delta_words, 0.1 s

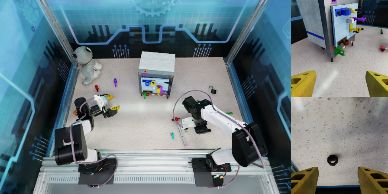R 302 913 352, 33 94 6, -8 -3 100, 49. L -180 829 461, 84 13 53, 53 2 -85, 65. Camera 984, -1 86 51, 100 1 0

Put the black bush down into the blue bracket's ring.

R right 20 down 3 near 7 tipnear 1 tipright 7 open 1 L right 1 down 5 near 2 tipnear 2 open 1
